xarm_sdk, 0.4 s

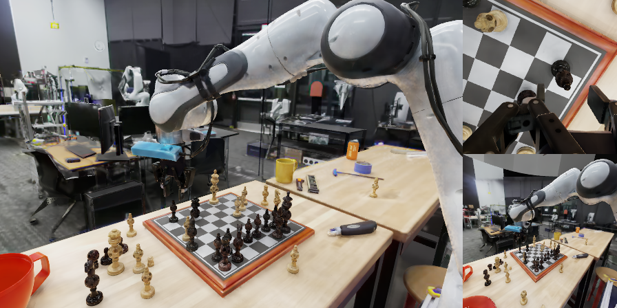R 667 121 107, -1 -1 -100, 91 42 -1, 46. Camera 38 477 419, 71 -66 -25, -67 -74 4
arm.set_servo_cartesian([667.1, 120.8, 106.9, -179.4, 0.3, 114.9])
arm.set_gripper_position(470)

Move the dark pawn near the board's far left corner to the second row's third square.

arm.set_servo_cartesian([669.5, 120.6, 82.2, -179.5, 0.2, 114.9])
arm.set_gripper_position(469)
